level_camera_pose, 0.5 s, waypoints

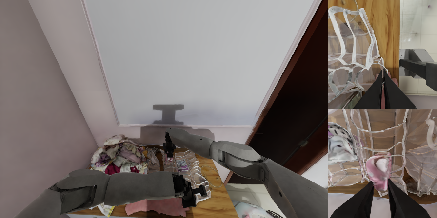R 36 703 530, 0 100 -7, -100 0 2, 30. L 159 733 240, 44 90 0, -1 0 -100, 3. Base. Camera 799, -1 45 89, 100 1 0
R509676383500600493400500502030 L540683310544590500499500400003 B500500500

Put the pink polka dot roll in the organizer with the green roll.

R509679383500600493400500502027 L540683310544590500499500400000
